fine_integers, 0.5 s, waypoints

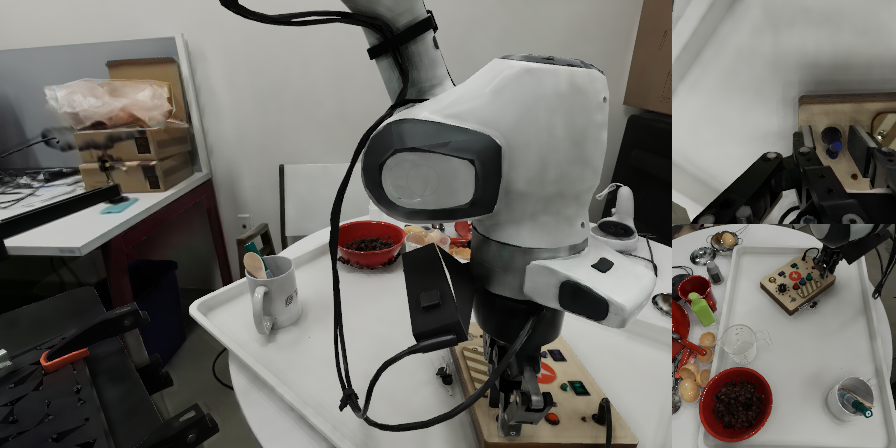R 469 -247 52, 1 -1 -100, 73 68 0, 28. Camera 161 -367 399, 58 71 -38, 75 -65 -7
46949,-24729,5176,12445,28742,-67,2794

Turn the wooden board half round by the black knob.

47277,-24388,7547,12645,28705,-66,2853
